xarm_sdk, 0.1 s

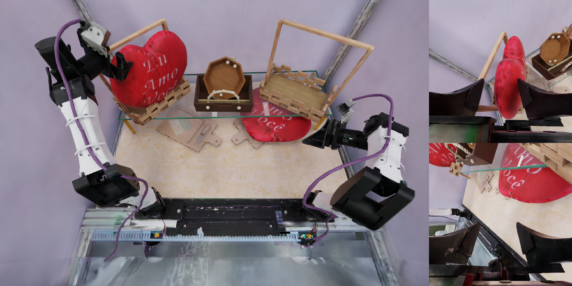R 233 -300 215, 54 70 -47, 35 -69 -63, 88. L 415 383 457, 92 -37 -12, -39 -85 -35, 83. Camera -135 38 863, 48 4 -88, 2 -100 -4
right.set_servo_cartesian([232.6, -300.0, 215.4, -126.7, -38.0, -13.0])
right.set_gripper_position(842)
left.set_servo_cartesian([415.4, 382.6, 457.3, -109.5, -68.2, -93.8])
left.set_gripper_position(788)

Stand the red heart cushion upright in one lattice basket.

right.set_servo_cartesian([232.8, -300.1, 215.5, -126.7, -38.0, -13.0])
right.set_gripper_position(848)
left.set_servo_cartesian([421.9, 396.3, 468.3, -108.1, -57.7, -91.1])
left.set_gripper_position(794)
